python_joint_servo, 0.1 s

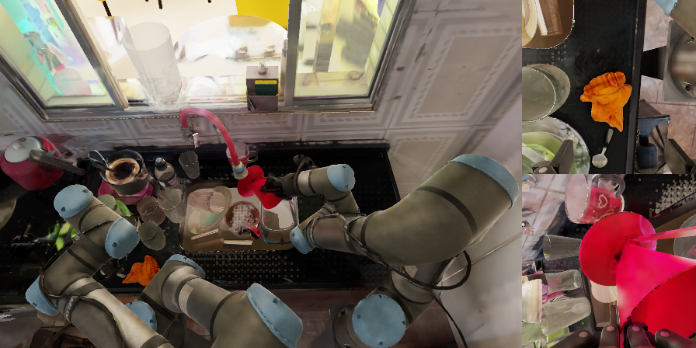R joints -55 -100 -140 15 116 65, 428 -32 253, 29 70 -65, -21 -62 -76, 5. L joints -35 -46 -140 -86 94 142, 199 392 277, -9 -1 -100, -99 -5 9, 88. Camera -115 -31 1179, 55 1 -84, -2 -100 -2
right.servo_j([-0.961, -1.753, -2.451, 0.269, 2.020, 1.130])
right.gripper.move(0.005)
left.servo_j([-0.604, -0.801, -2.443, -1.494, 1.644, 2.483])
left.gripper.move(0.088)

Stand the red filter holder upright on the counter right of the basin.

right.servo_j([-0.983, -1.643, -2.351, -0.132, 2.047, 1.026])
right.gripper.move(0.000)
